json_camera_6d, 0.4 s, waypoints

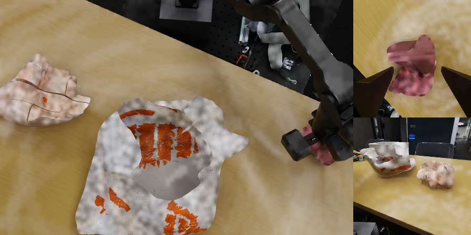R 331 60 1027, 11 45 88, -89 44 -12, 86. Camera 1038, 0 -31 -95
{"arm": {"position": [0.331, 0.060, 1.027], "rotation": [0.446, 0.773, -0.450, -0.888, 0.443, -0.120], "gripper": 0.086}}

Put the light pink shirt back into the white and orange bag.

{"arm": {"position": [0.302, 0.020, 0.927], "rotation": [0.426, 0.696, -0.579, -0.887, 0.447, -0.115], "gripper": 0.086}}
